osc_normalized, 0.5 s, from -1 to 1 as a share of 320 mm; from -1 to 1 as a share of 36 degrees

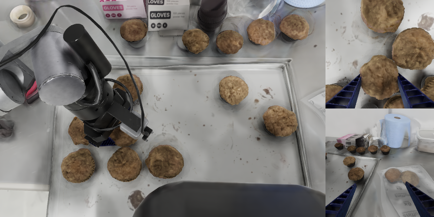R 237 -421 165, 89 35 -29, 36 -93 -4, 103. L 295 126 40, -18 -30 -94, -86 51 0, 68. Camera 136 27 698, 32 1 -95, 3 -100 0

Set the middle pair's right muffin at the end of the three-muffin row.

[0.000, 0.000, 0.000, 0.000, 0.000, 0.000, -1.00, 0.001, 0.000, 0.096, 0.000, 0.000, 0.000, -0.29]
